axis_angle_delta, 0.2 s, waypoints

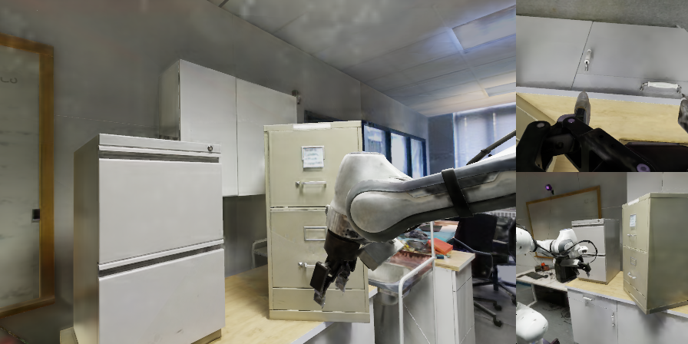R 438 22 261, 32 -2 -95, -9 99 -6, 88. Camera 46 515 552, 80 -60 3, -60 -80 -3

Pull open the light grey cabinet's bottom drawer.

position: 5.0 5.0 1.0; rotation: -0.63 -0.40 0.66 14.2
